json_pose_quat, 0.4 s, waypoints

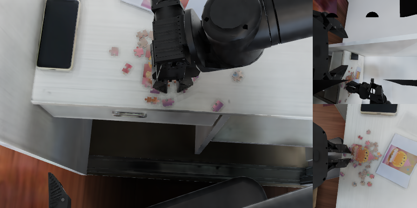R 364 -68 34, -1 0 -100, -23 -97 0, 20. L 267 234 157, 95 -15 -26, -16 -99 -2, 108. Camera 149 33 797, 24 -7 -97, -30 -95 0
{"right": {"position": [0.364, -0.068, 0.034], "rotation": [0.001, 0.993, -0.116, -0.004], "gripper": 0.020}, "left": {"position": [0.267, 0.234, 0.157], "rotation": [0.041, 0.792, -0.071, 0.605], "gripper": 0.108}}

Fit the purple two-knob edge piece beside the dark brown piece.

{"right": {"position": [0.356, -0.094, 0.037], "rotation": [0.001, 0.999, -0.053, 0.000], "gripper": 0.022}}
